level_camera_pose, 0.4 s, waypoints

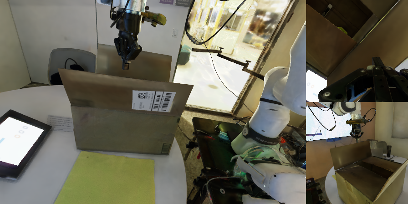R -69 175 505, -2 100 -1, 67 1 -74, 0. Camera 628, 8 52 85, 99 -15 0
R483544376498600499567501426000

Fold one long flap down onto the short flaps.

R487543359500600500568500427000
